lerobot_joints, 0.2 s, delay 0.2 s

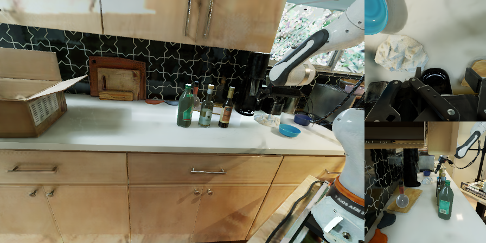R joints 101 3 -134 -139 -2 163 10, 492 -317 154, 31 -26 -92, 65 76 0, 75. Camera 51 663 445, 69 -57 -44, -59 -80 10
{"j1.pos": 101.2, "j2.pos": 2.5, "j3.pos": -133.6, "j4.pos": -138.9, "j5.pos": -2.0, "j6.pos": 162.8, "j7.pos": 10.0, "grip.pos": 85}

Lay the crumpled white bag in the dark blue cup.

{"j1.pos": 100.6, "j2.pos": -15.9, "j3.pos": -137.9, "j4.pos": -118.3, "j5.pos": -15.8, "j6.pos": 143.5, "j7.pos": 13.3, "grip.pos": 94}
